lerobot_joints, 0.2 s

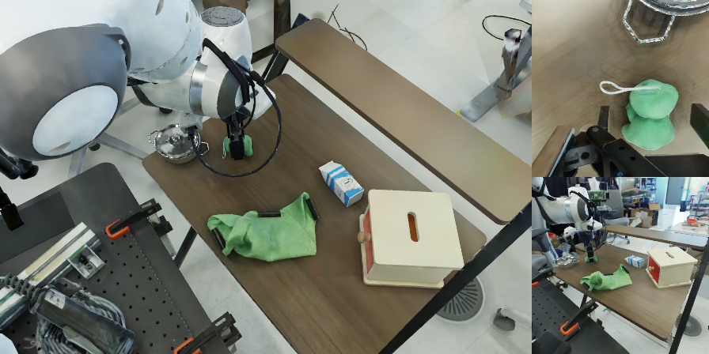R joints 2 50 18 -104 -31 151 68, 582 230 21, 1 0 -100, 43 90 1, 76. Camera 324 -296 791, 29 45 -84, 84 -54 0
{"j1.pos": 2.5, "j2.pos": 50.1, "j3.pos": 17.8, "j4.pos": -104.3, "j5.pos": -31.1, "j6.pos": 150.8, "j7.pos": 68.1, "grip.pos": 86}

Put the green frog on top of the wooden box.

{"j1.pos": 2.6, "j2.pos": 50.5, "j3.pos": 17.8, "j4.pos": -103.7, "j5.pos": -30.9, "j6.pos": 150.2, "j7.pos": 68.0, "grip.pos": 86}
